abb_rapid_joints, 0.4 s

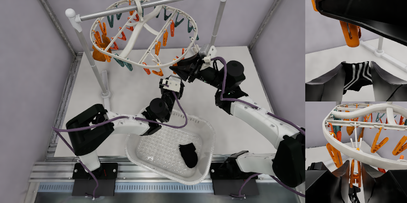R joints 23 74 49 41 -41 1, 329 -49 349, 41 89 21, 89 -44 14, 15. L joints -61 104 52 67 -41 12, 339 -58 252, 93 -31 20, -32 -95 -2, 40. Camera -113 10 856, 49 4 -87, 0 -100 -4
T_ROB_R: MoveAbsJ [22.5,74.3,49.0,40.6,-41.4,0.5], vmax, fine, tool0;
T_ROB_R: g_MoveTo 15.1;
T_ROB_L: MoveAbsJ [-60.8,103.8,52.2,67.4,-40.7,11.9], vmax, fine, tool0;
T_ROB_L: g_MoveTo 40.4;

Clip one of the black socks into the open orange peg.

T_ROB_R: MoveAbsJ [22.4,74.4,49.1,39.5,-42.3,0.8], vmax, fine, tool0;
T_ROB_R: g_MoveTo 0.0;
T_ROB_L: MoveAbsJ [-60.9,104.2,52.0,68.1,-40.9,12.1], vmax, fine, tool0;
T_ROB_L: g_MoveTo 30.4;
